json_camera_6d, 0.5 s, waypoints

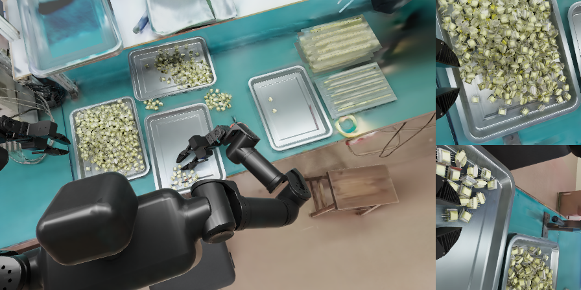R -150 81 1060, -72 56 41, -51 -83 24, 27. L -569 9 946, 26 27 93, 2 96 -29, 26. Camera 1062, 0 -29 -96
{"right": {"position": [-0.150, 0.081, 1.060], "rotation": [-0.473, 0.029, -0.881, -0.506, -0.827, 0.245], "gripper": 0.027}, "left": {"position": [-0.569, 0.009, 0.946], "rotation": [0.966, -0.090, -0.242, 0.018, 0.958, -0.285], "gripper": 0.026}}

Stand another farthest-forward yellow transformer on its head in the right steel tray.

{"right": {"position": [-0.150, 0.081, 1.062], "rotation": [-0.473, 0.034, -0.881, -0.511, -0.825, 0.242], "gripper": 0.000}, "left": {"position": [-0.569, 0.009, 0.946], "rotation": [0.966, -0.091, -0.241, 0.019, 0.959, -0.284], "gripper": 0.027}}
